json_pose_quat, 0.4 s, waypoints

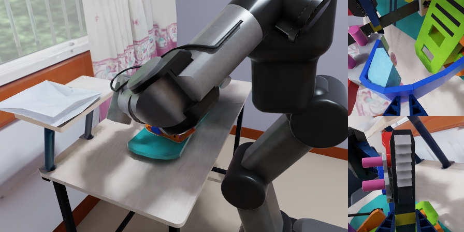R 363 -99 107, 42 91 -6, 80 -40 -44, 19. L 395 29 128, 22 -84 -50, -12 49 -86, 8. Camera -64 816 601, 35 -79 -50, -91 -41 0
{"right": {"position": [0.363, -0.099, 0.107], "rotation": [0.493, -0.685, -0.243, -0.478], "gripper": 0.019}, "left": {"position": [0.395, 0.029, 0.128], "rotation": [0.068, -0.109, 0.860, -0.494], "gripper": 0.008}}

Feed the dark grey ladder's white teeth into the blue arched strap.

{"right": {"position": [0.349, -0.121, 0.094], "rotation": [0.463, -0.718, -0.302, -0.423], "gripper": 0.013}, "left": {"rotation": [0.067, -0.109, 0.859, -0.495], "gripper": 0.007}}
